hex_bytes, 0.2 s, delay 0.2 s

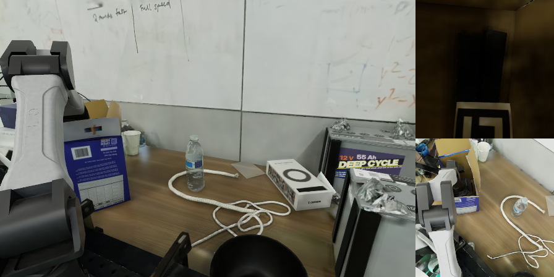R -356 363 605, 14 96 25, 83 -25 49, 58. Camera 419, -1 34 94, 100 2 0

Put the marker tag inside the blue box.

800800800800800800C2F
